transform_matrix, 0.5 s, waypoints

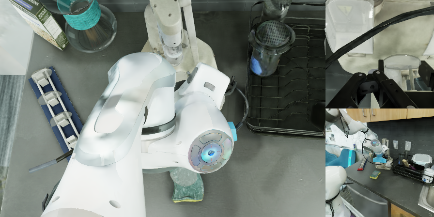R 647 49 97, 63 21 -75, -29 96 2, 57. Camera 323 -10 888, 31 11 -95, 3 -99 -10
matrix: -0.724 -0.288 0.626 0.647 -0.204 0.957 0.205 0.049 -0.659 0.021 -0.752 0.097; gripper: 0.057

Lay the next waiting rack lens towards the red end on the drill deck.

matrix: -0.711 -0.283 0.643 0.659 -0.209 0.959 0.190 0.047 -0.671 0.001 -0.741 0.092; gripper: 0.017
